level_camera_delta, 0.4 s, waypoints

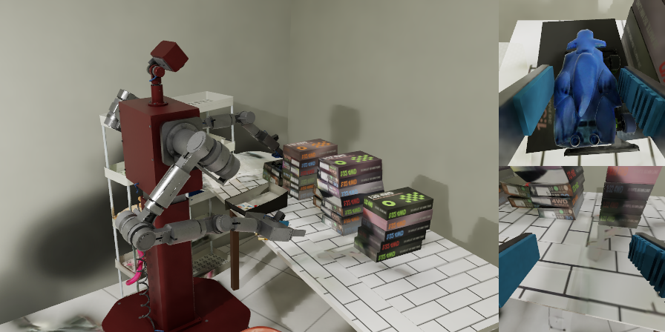R 149 744 1418, 75 35 56, 60 -1 -80, 74. L 153 725 2173, 67 68 32, 43 1 -90, 54. Camera 879, 0 34 94, 100 0 0

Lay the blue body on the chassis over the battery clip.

R499501502500500500500 L502507498500501500497
